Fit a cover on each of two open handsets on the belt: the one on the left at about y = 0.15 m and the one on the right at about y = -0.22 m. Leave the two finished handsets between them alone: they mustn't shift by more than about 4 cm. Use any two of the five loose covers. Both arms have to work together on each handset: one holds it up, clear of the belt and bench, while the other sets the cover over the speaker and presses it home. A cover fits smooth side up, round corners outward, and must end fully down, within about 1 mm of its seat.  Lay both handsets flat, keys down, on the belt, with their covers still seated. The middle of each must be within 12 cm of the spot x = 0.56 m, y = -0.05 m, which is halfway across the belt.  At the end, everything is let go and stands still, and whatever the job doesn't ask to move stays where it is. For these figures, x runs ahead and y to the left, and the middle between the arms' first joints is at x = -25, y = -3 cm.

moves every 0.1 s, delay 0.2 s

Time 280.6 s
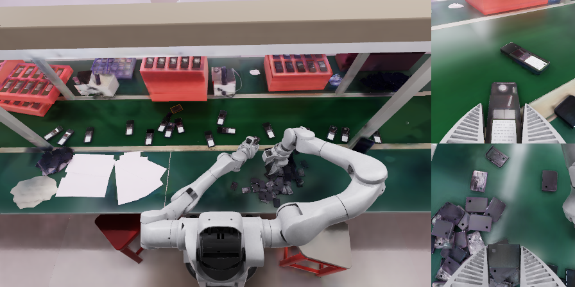C560 R561798377483599495473500596046e617685312 L546816429538564567587500451060e444758329

L500500500500501500474
L500500500500500500474
L499501500500500500487
L499501500500500500487
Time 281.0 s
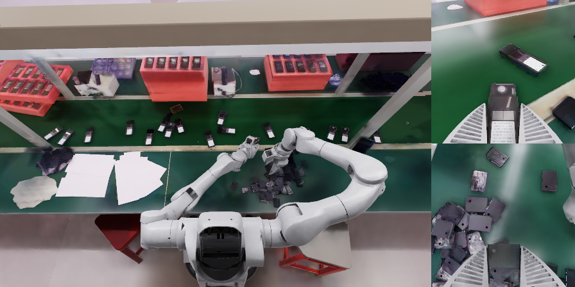C560 R561798377483598495473500596046e617685312 L546816429539564567587499450048e444758329

L500501500499500500487
L500493500
L500485500
R494500502 L489479495500506500490
R489499504 L478479491500512499490
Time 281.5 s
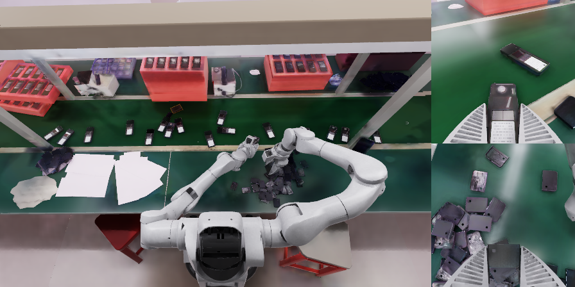C560 R561798377483598495473500596046e617685313 L545814430538564566587500451048e441757330

R488500505500501500490 L469485493500512500490
R480501507 L465492493501511501490
R472500510500501499490 L464496490501512501490
R469501510500501499490 L460499490500512501490
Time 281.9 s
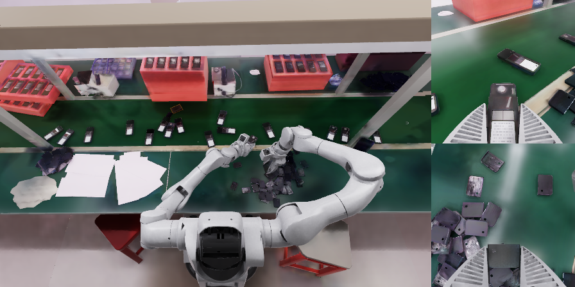C560 R557797379483598495475500597046e615683316 L538807426548564560579499438048e430756331

R480503505 L472500495500507501490
R479503505499501499490 L472498495500507501490
R471500510 L471496490500511499490
R466501512500501500490e481505527 L461497491500512500490
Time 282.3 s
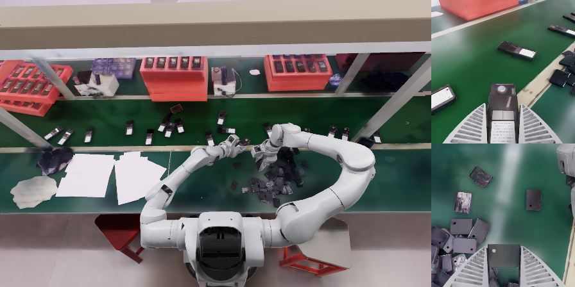C560 R546796383483598496478500597046e610681325 L526807421557564552568499427048e411750330

R478503507e489507517 L472499496501507501490
R478505504499501499490 L472498497501507501490
R470501509500502499490 L470497490500510500490
R464501512 L460497493501511500490
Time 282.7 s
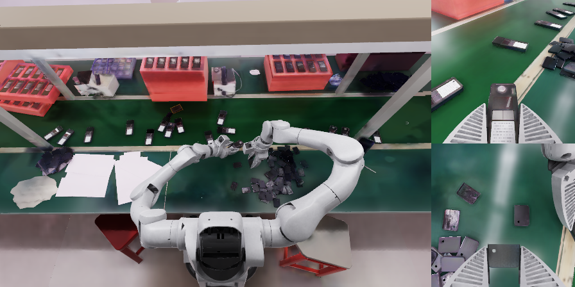C560 R535796387483598496480500598046e604682334 L516806417564564542557498418048e398743328

R478503507500501500490 L473498496501507500490
R477503507e485508515 L472498497501507501490
R470500510500502500490 L469498491501511500490
R464502510 L460497492501512500490
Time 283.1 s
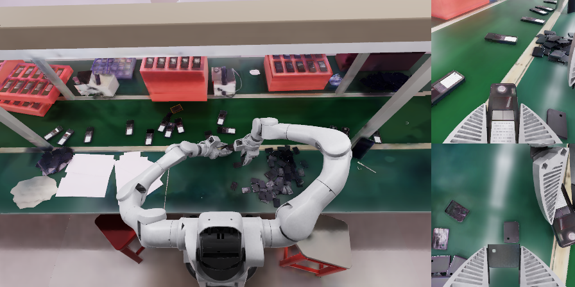C560 R524795392483598497482499598046e596682341 L504805413569564534545498411048e388734325

R477503506 L472498497501507501490
R476502507500501500490 L473498497501507501490
R469500510 L470498491500510500490
R463501512500502500490 L462498492500511500490
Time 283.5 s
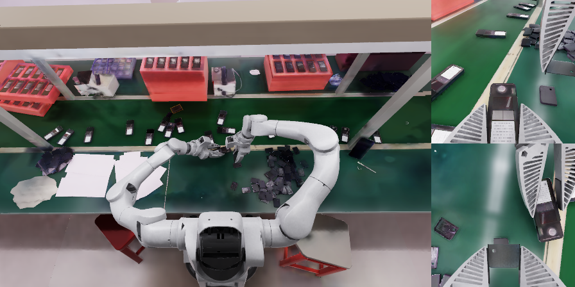C560 R514795395483598497485500599046e588684347 L493805409573564524532499405048e382728323

R475502506e479511512 L475497496501507500490
R475502506e479513511 L479497497501506500490
R470503509499501499490 L477498493500508500490
R466503510500502500490 L474498495501508500490
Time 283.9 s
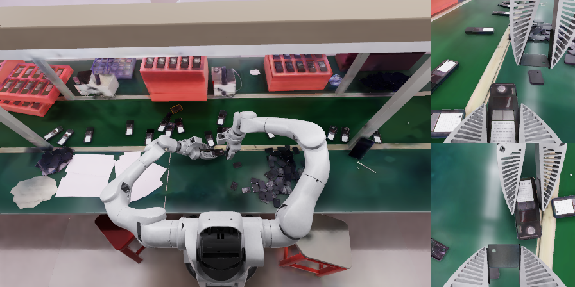C560 R503794399483598498487500599046e580686352 L483804407575564516521499402048e379724321

R475503505 L482498498501505500490e499500499
R480504504 L489499499500503500490
R480504504 L494500497500503500490
R480505502499500500490 L495500498
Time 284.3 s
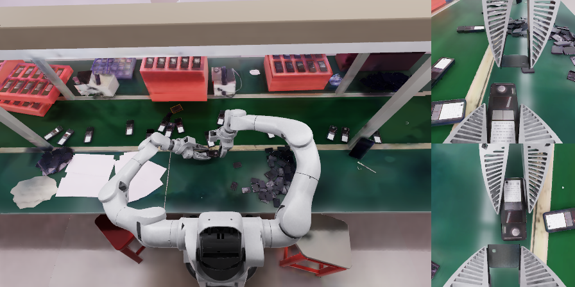C560 R494794403483599498489500599046e570689356 L475804405576564509513499401048e378722321

R483505500 L496499499
R486504500 L496499499500501500490
R488503500500501500490 L496499499
R491502499 L498499500
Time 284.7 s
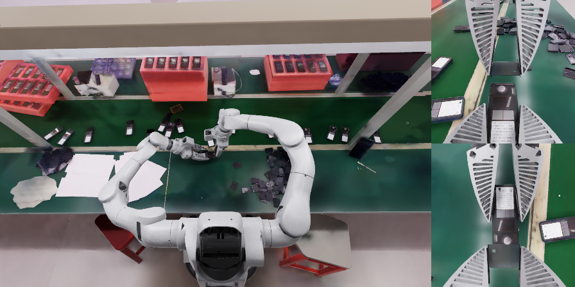C560 R488796405483599498490500599046e564691357 L473804404576564507510499400048e378722321

R493503499
R494505499 Le500494504
R493506499 Le500493504
R493506498 L499495504
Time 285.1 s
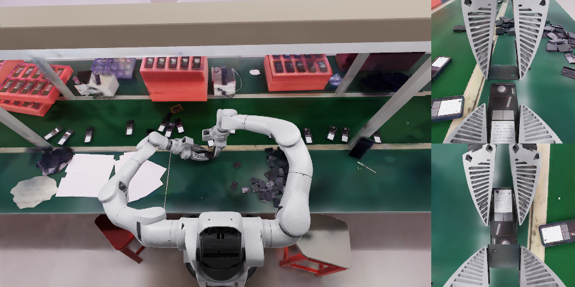C560 R486797405484599498491500600046e562692358 L473805403576565506509498400048e378722321

R493505498
R495503499
R496501499e500507500
R496501499e500506500
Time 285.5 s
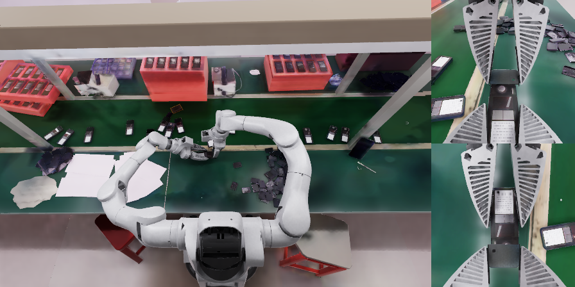C560 R485798405484599498491500600046e561693358 L473804404576564507509500400048e378721321

R499503498
R499502498
R498501499
hold
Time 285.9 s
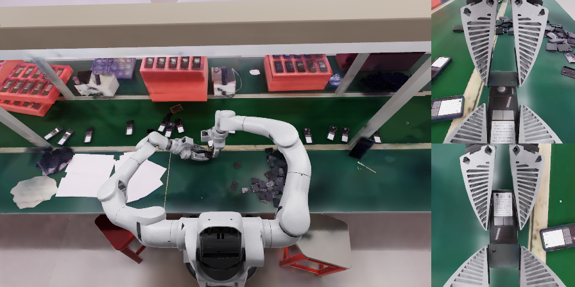C560 R484798405483599498491500600046e561694358 L473804404576564507509499400048e378720322

hold
hold
hold
hold
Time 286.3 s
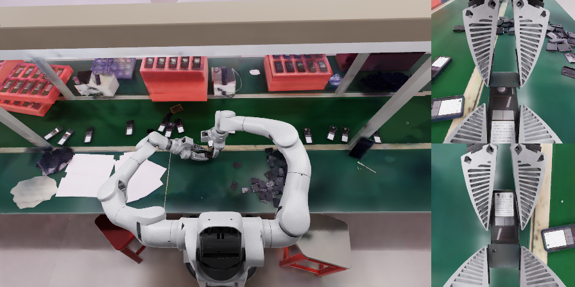C560 R484799404483599498491500600046e561695358 L473804404576564507509499400048e378720322

R498504501500499501490
R498509501500499502490
R498508501
R500506501
R500506501
R500507501
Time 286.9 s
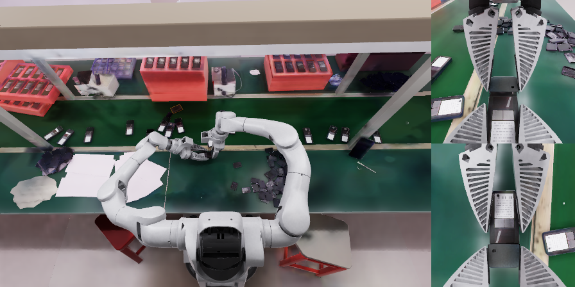C560 R483801404482598498490500600046e561697358 L473804404576564507509499400048e378720322

R500507501
R500506500
R500506500
R500507500
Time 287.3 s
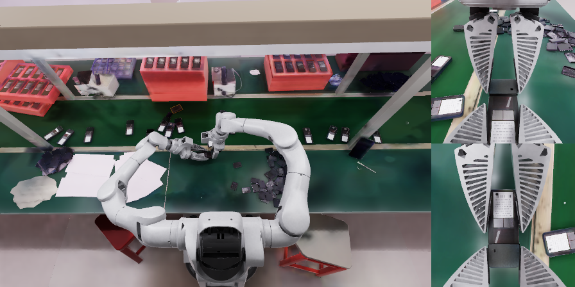C560 R483803405482598498490500600046e561698358 L472804404576564507510499400048e378720322

R500506500
R500503500
hold
hold
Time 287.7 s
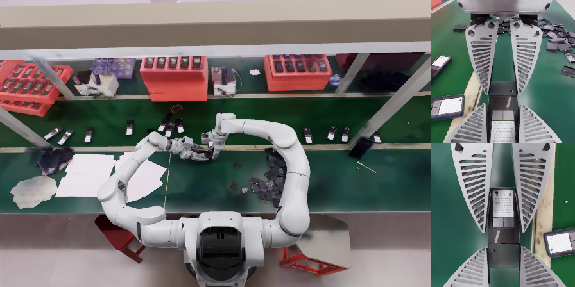C560 R483804405482598498490500600046e561699358 L472804404576564507510499400048e378720322

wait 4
R500501500500499500517
R500501500500499500517
R500500499500500500513
hold
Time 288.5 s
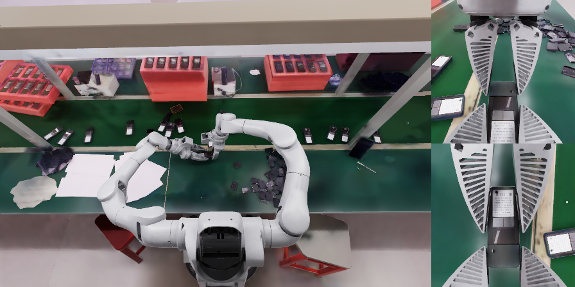C560 R483805405481598498489500599059e561699358 L472804404576564507510499400048e378720322

hold
hold
hold
R502493500
R503487500
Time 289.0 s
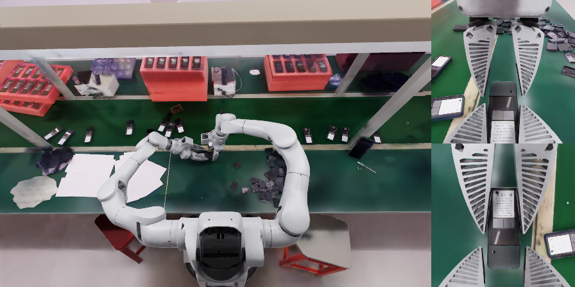C560 R483805405482598498489500599061e561699358 L473804404576564507510499400048e378720322

R511477501
R519470500
R518474502
R524480501 L500500505500499500490
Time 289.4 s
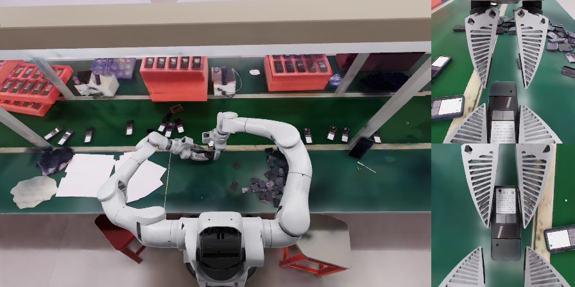C560 R487798404482598498489500599061e565695357 L473804404576564507510499400048e378720322

R532484498 L500500510500497500490
R533485499 L500500512500496500490
R533485500e531495488 L500501520500492500490
R534486499e532497486 L500502528500489500490
